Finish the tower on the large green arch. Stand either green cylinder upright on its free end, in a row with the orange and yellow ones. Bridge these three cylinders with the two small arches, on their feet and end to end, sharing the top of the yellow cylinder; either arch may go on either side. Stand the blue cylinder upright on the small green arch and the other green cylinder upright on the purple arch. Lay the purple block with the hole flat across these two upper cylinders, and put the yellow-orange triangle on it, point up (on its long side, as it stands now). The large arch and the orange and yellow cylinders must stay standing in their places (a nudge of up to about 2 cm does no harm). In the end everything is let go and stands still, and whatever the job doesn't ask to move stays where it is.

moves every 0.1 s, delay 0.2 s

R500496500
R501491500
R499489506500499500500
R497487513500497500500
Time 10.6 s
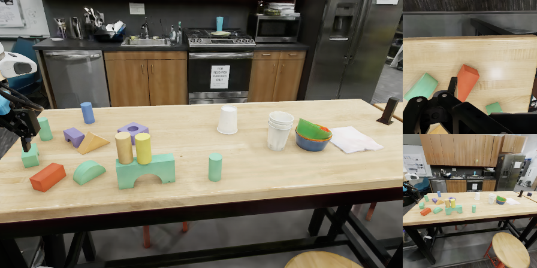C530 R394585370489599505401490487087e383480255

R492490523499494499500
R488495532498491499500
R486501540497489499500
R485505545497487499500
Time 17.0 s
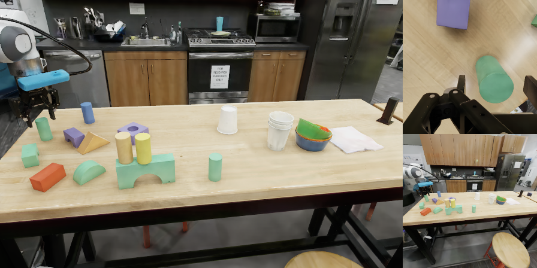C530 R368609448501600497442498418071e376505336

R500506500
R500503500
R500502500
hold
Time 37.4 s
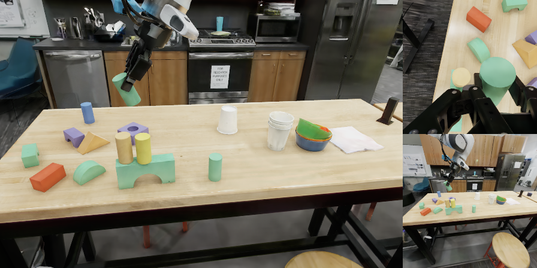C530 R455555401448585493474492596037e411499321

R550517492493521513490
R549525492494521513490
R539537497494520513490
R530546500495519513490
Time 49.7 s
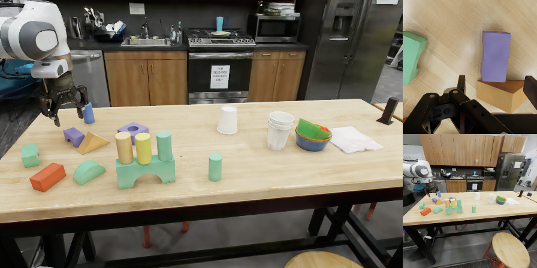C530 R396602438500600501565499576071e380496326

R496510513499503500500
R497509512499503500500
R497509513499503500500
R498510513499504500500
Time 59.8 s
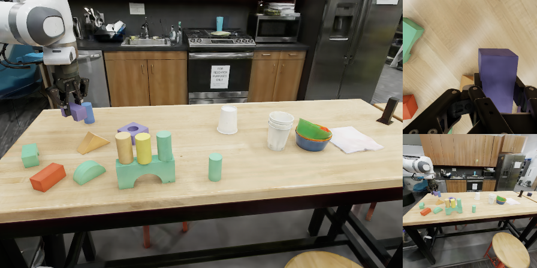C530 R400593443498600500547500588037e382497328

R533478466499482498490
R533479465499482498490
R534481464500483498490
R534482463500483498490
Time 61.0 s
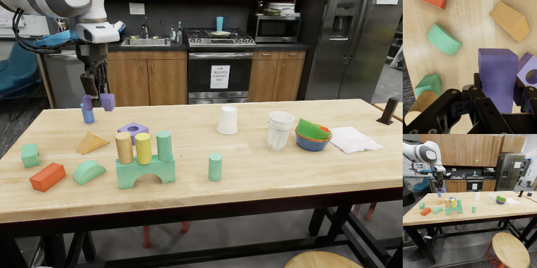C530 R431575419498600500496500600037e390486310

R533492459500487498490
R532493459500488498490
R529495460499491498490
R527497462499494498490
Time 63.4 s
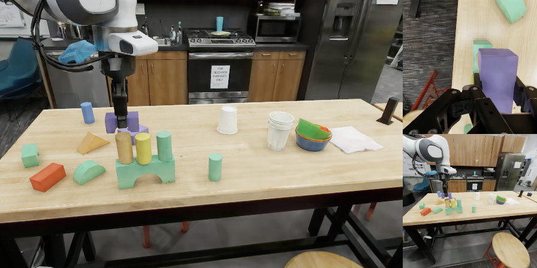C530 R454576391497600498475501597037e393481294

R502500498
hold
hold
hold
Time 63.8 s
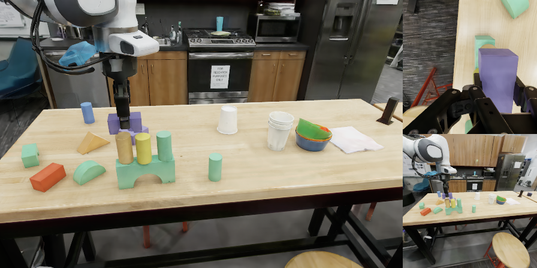C530 R455576390499600500476500597037e393481293

hold
hold
hold
hold
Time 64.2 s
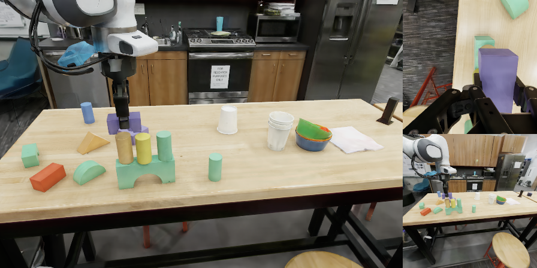C530 R455576390499600500475500597037e392480293

hold
R501501501
R501503501500501499490
R502505501
R502507501501501499490
R501509501
R501511500
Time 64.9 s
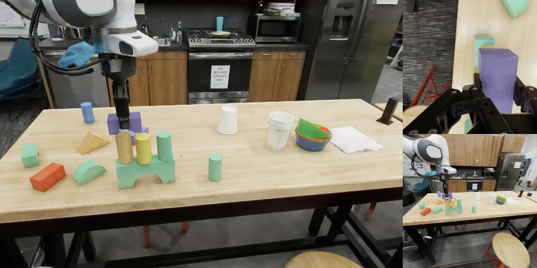C530 R455576391499600500475499597037e392480293

R500511500
R501511500
R501508501
R501506502
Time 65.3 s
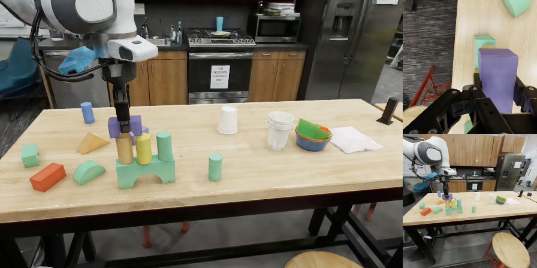C530 R455578390500600501475499597037e392480293

R501504502
R501503502
R501503502
R501503502
R501503502
R501502502
hold
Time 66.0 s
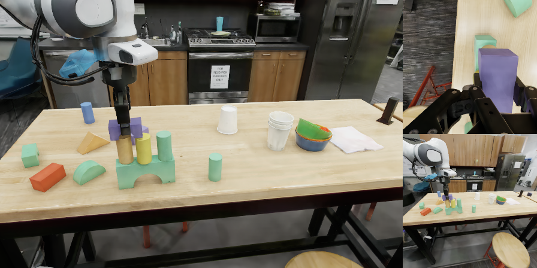C530 R455580390500600501476499597037e393481293

hold
hold
hold
R500499501500501500535
R500499501500501500535
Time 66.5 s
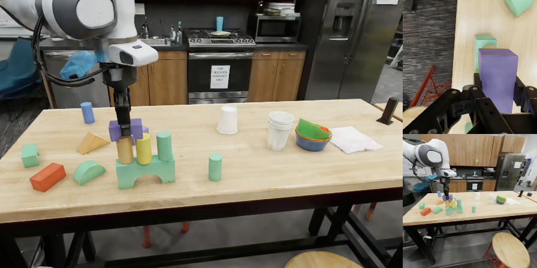C530 R455580390500600501476499597037e393481293

R500499501500500500535
R500499501500500500528
R500499501500500500518
R500500501500500500509
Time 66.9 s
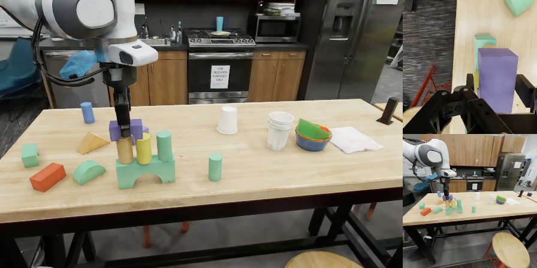C530 R455580391500600501477499597058e393481294

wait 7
R498494498
R497487496
R494476496500495500500
R491467495500491500500
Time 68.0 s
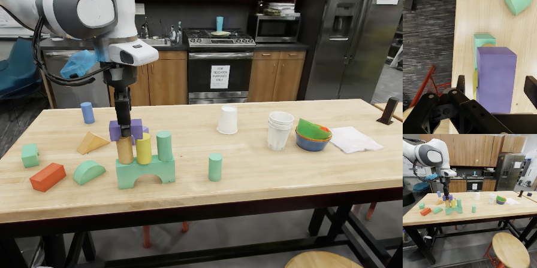C530 R456580391501600501477499597072e393481294

R481461496499485501500
R474458498498481500500
R466465500498478500500
R461473503498476499500
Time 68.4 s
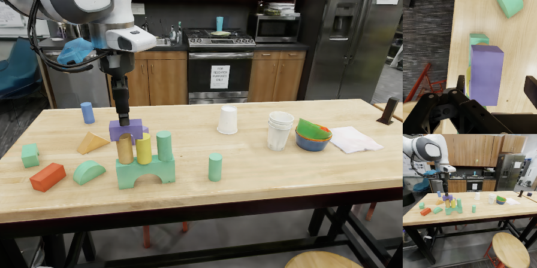C530 R453572393500600503470497595072e392480292

R458485503497475499500
R458493503497473499500
R458500503497472499500
R459504502497471499500
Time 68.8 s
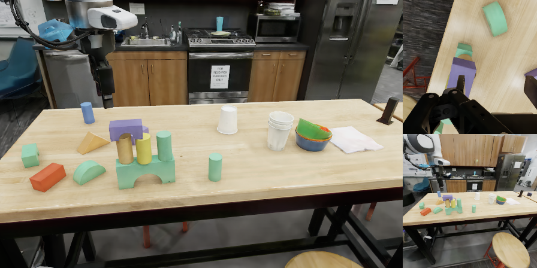C530 R441565397499600503450497586072e390479289

R460508501497471499500
R460511500497471499500
R462514500498471498500
R463516501499470498500
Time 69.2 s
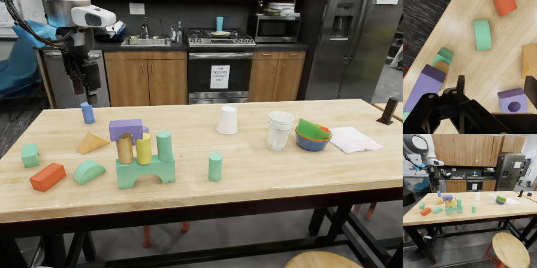C530 R428566402498600502429497570072e388479289

R465518502499470498500
R467519504500470498500
R468521505500471498500
R468523506500471498500
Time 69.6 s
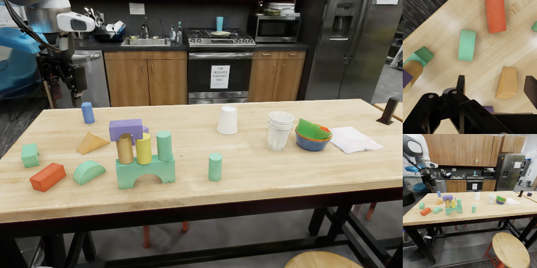C530 R415570404498600500412498548072e387479290

R468525507500470498500
R468526507501470498500
R467527508501470498500
R467527507501471499500
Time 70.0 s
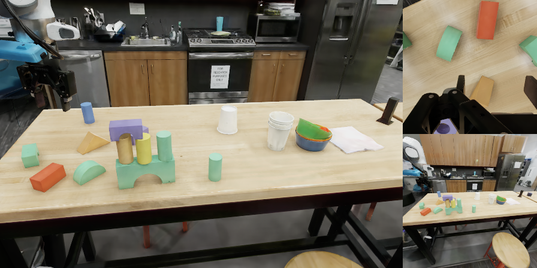C530 R404576407498600499402498521072e385480293

R467528507500471499500
R468529507500472499500
R468530508501473499500
R469531508501475499500
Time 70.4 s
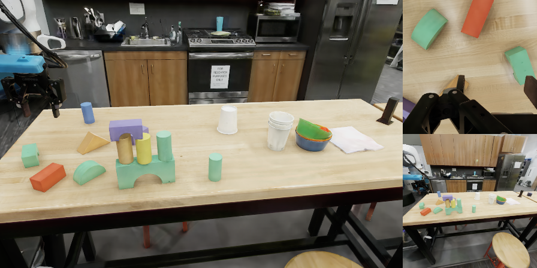C530 R393584410499600499400499494072e383481297

R471530507501477500500
R474528506501479500500
R479525505501483500500
R482523504501485500500
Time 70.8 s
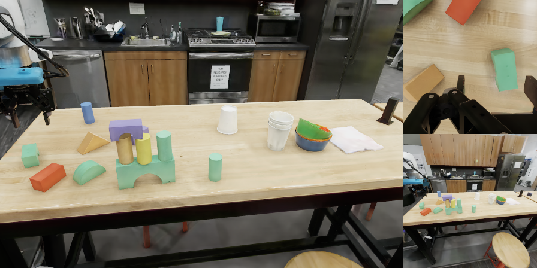C530 R383593413500600499404499471072e381483303

R485520503501488500500
R487517502501490500500
R491512500501492500500
R493510500501494500500
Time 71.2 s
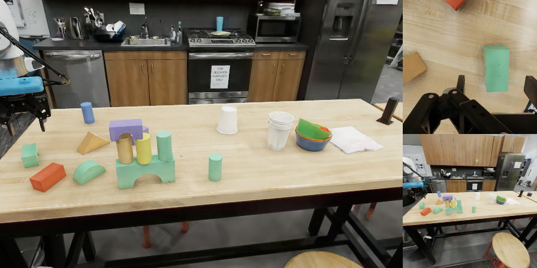C530 R377600415500600499409500459072e380484307

R494509500501495500500
R495507500501496500500
R495508500501497500500
R496508499
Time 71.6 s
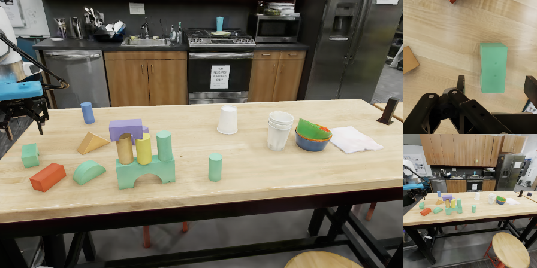C530 R375603416500600499410500456072e379485309

R496507499
R497508499
R497508499
R498506498
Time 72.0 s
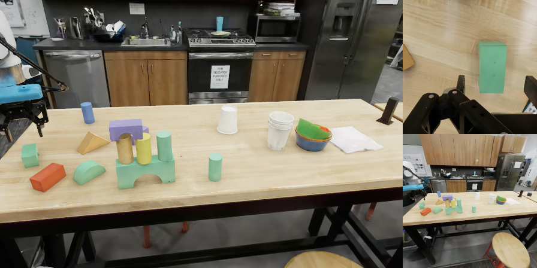C530 R374605416500600499411500455072e379486310

R498504498
R498502498
R498501498
R498500498
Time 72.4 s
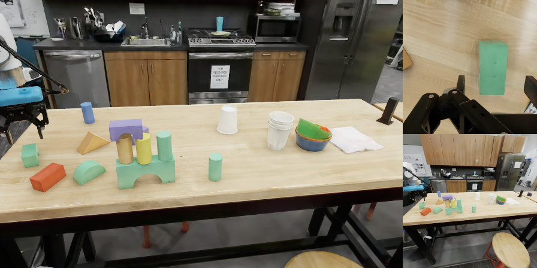C530 R374607416500600499411500455072e378486311

R499500497
R499500497
R500500497
R500499497
R500498497
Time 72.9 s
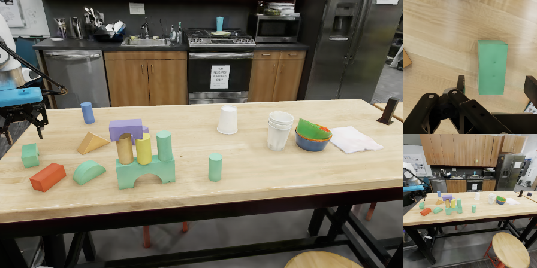C530 R373607416500600499411500455072e378486311

R500498498
R500497498
R500497498
R500498499
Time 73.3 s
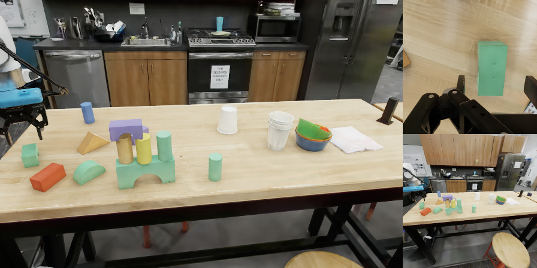C530 R373607416500600500411500454072e378486311

hold
hold
hold
hold
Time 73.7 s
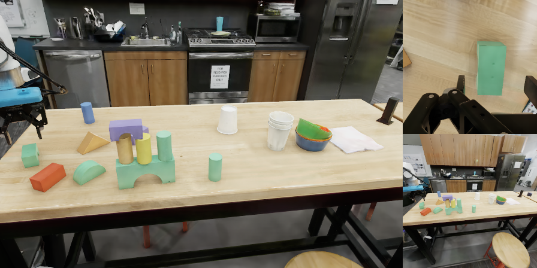C530 R373607416500600500411500454072e378486310

R500503500
R500506499
R500511499
R500515500
R500519501
R500521503
R500518504
